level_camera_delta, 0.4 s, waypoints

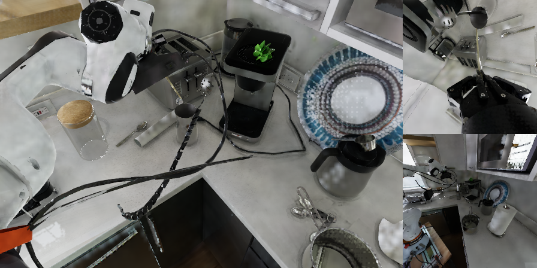R -147 414 675, 5 65 76, -88 39 -28, 6. Camera 802, 0 75 66, 100 0 0

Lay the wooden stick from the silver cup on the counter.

R599535411453505482494
